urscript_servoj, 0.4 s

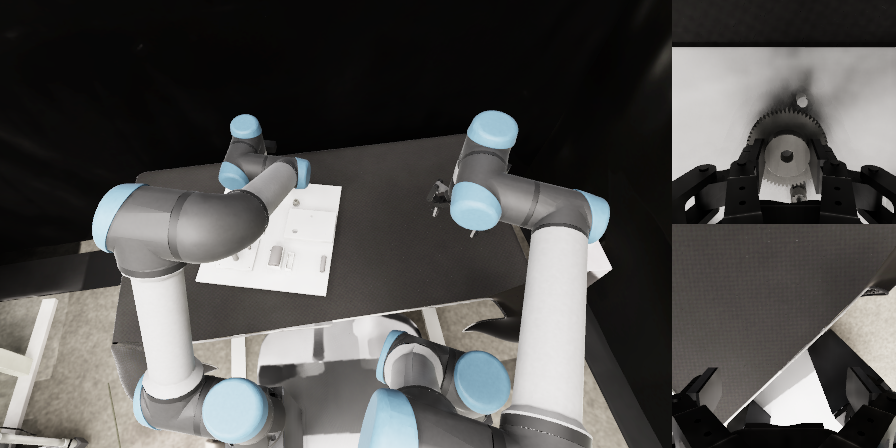R joints -205 -117 116 -89 -91 18, 323 -254 306, -2 0 -100, -68 -73 1, 85. L joints -195 -58 95 -127 -90 -2, 652 217 44, 0 1 -100, -23 -97 -1, 31. Camera -118 43 1085, 51 -3 -86, -10 -99 -2
servoj([-3.5725, -2.0480, 2.0325, -1.5466, -1.5818, 0.3145]) # right
rq_move(0) # right
servoj([-3.4006, -1.0050, 1.6557, -2.2226, -1.5654, -0.0321]) # left
rq_move(162) # left

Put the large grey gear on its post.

servoj([-3.3993, -0.9966, 1.6575, -2.2316, -1.5681, -0.0309]) # left
rq_move(255) # left
